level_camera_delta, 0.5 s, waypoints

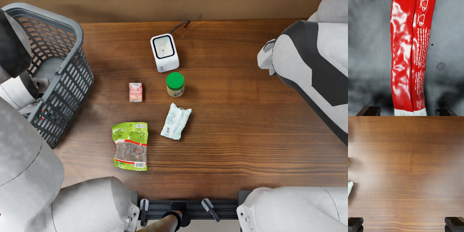R 283 563 310, -2 100 0, 100 2 -1, 78. L -505 859 308, 5 97 -25, 97 1 24, 50. Camera 902, -2 95 32, 100 2 0

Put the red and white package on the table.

L499502503502499499485
